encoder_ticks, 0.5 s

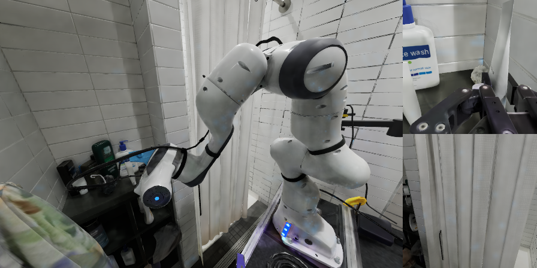R joints 77 18 -31 -125 -91 119 -40, 564 304 243, 90 -39 -21, -40 -92 0, 22. Camera -9 530 575, 67 -67 -33, -71 -70 -4
2921,2258,1700,627,1008,3399,1598,22

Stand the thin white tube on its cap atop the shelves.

2872,2315,1684,671,984,3452,1611,0
